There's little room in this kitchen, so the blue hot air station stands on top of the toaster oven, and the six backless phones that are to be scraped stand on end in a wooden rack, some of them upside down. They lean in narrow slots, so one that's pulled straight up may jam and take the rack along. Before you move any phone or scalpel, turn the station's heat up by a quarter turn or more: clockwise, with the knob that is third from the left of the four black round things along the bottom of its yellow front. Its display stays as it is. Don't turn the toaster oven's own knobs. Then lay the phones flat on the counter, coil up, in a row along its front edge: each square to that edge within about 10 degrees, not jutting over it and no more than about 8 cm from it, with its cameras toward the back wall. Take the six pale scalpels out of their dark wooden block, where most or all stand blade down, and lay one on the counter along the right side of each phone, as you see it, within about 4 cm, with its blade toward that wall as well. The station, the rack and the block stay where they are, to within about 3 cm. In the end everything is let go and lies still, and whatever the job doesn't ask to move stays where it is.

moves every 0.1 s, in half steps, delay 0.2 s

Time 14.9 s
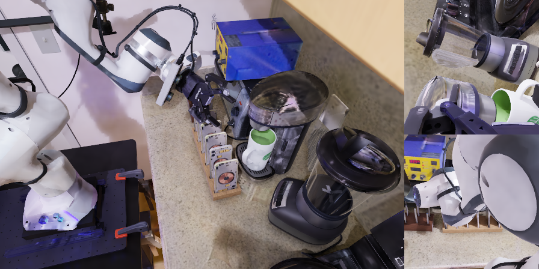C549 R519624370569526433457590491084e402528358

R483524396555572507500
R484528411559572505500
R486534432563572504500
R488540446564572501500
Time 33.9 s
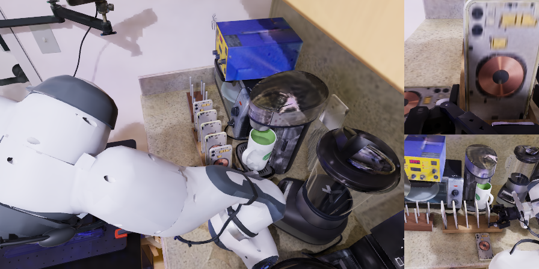C549 R516675367477527593597501524084e451567298

R501498497502500499460
R501498497503500501460
R502500499504500500460
R500500500507498501460
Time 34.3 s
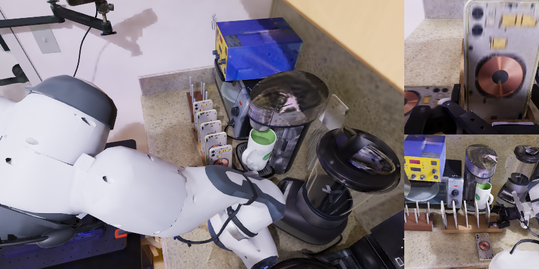C549 R516675367477527594597500524079e451567298

R501498497510498502460
R501496497512498503460
R498488496515498504490
R498482496517498504490
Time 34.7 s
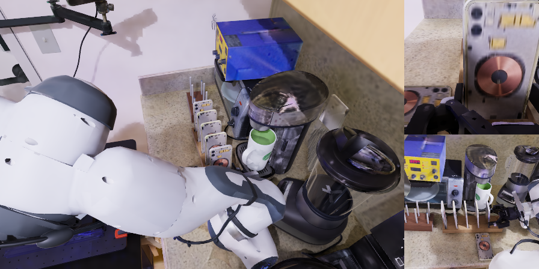C549 R516675367478527594597500523076e451567297

R501470497517498504490
R502460499517498504490
R499444494515498504490
R498436490512498503490
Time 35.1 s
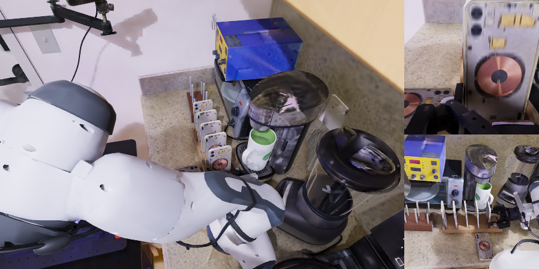C549 R515674367478523595597499523076e450568296

R481434482494500516490
R463436479474502531490
R441444473454506546490
R424450470439508555490
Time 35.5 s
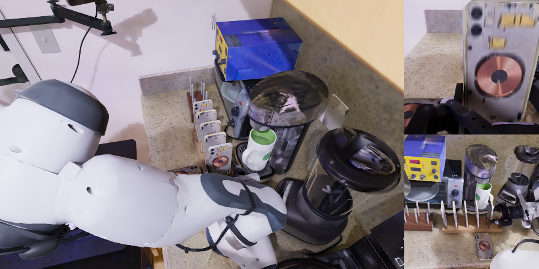C549 R515668365478520595597501522076e448565296

R415468458427512558490
R410484447420516556490
R411498436416520554490
R414504428416524552490
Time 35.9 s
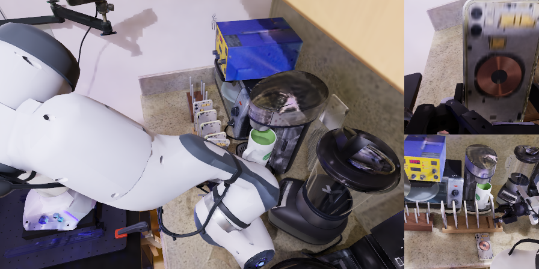C549 R507662361475537589594530514076e439550305

R423510418418528546490
R431514410418532542490
R443518403417538536490
R451522397419542530490
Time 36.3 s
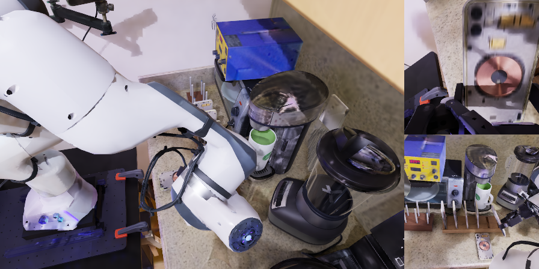C549 R495664350472563573583553486076e429537319

R464524391421546523490
R473526387421548519490
R486530386425550513490
R496532389427552508490
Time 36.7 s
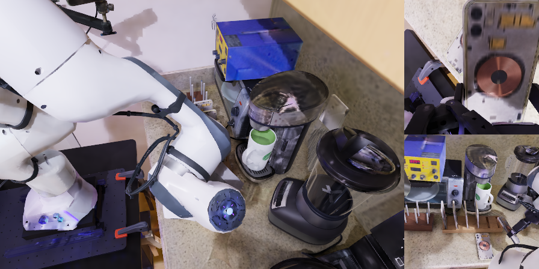C549 R488669335474583549568552448076e421531328

R508536392430556500490
R516538395431558493490
R530552398439554489490
R541562397448548485490
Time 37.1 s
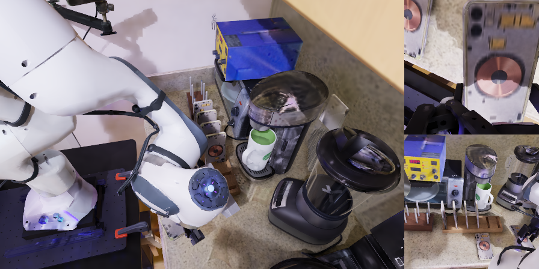C549 R486675317481596521547528416076e417530332

R540566431467532490490
R536572463486520493490
R532562488497510497490
R533550497e556528469
